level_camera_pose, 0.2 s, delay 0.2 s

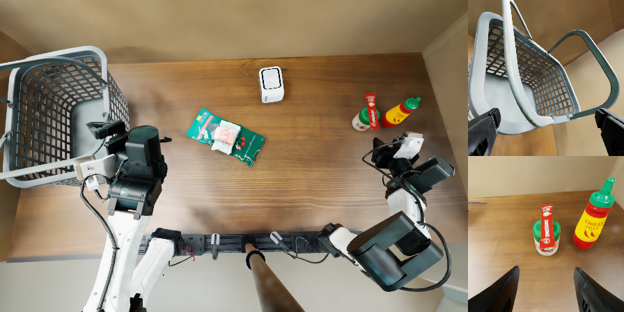R 489 754 277, 5 44 90, 100 1 -6, 61. L -344 555 200, -89 20 42, 12 -77 63, 99. Camera 905, -1 96 29, 100 2 0
R622689319505544590600501494061 L414639300411520542512423563099

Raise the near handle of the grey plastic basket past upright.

R622689319505544590600501494060 L410639303412520542513424563100
